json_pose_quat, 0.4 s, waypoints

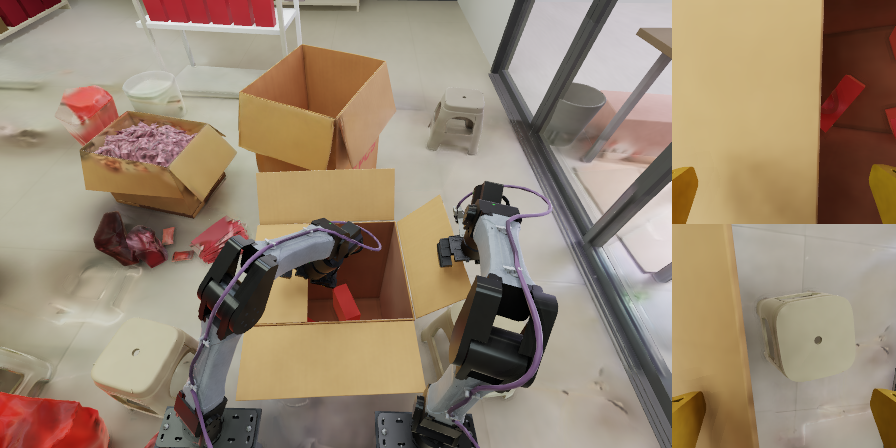R 351 -361 144, 27 -20 -94, -1 -98 20, 93. L 352 57 49, 23 45 -86, 5 -89 -45, 93. Camera -104 -51 815, 64 2 -77, 2 -100 -1
{"right": {"position": [0.351, -0.361, 0.144], "rotation": [0.102, 0.986, 0.010, 0.135], "gripper": 0.093}, "left": {"position": [0.352, 0.057, 0.049], "rotation": [0.233, -0.965, 0.003, -0.118], "gripper": 0.093}}

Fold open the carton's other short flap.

{"right": {"position": [0.370, -0.388, 0.112], "rotation": [0.046, 0.987, 0.037, 0.149]}, "left": {"position": [0.347, 0.078, 0.045], "rotation": [0.298, -0.948, 0.008, -0.108]}}
